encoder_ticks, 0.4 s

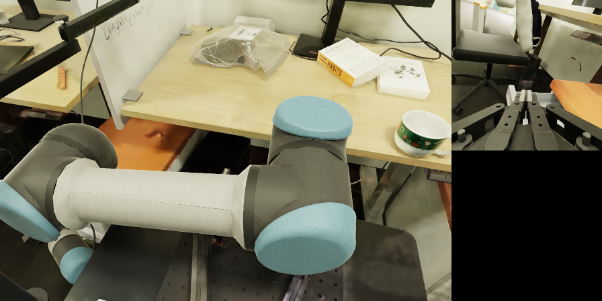R joints -93 9 76 -248 -121 -9, 684 -34 299, 78 -57 -25, -49 -82 30, 1. Camera 82 366 1053, 10 -70 -71, -99 -14 0
987,2150,2913,-772,667,1949,1

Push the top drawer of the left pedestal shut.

994,2165,2877,-531,693,1942,0
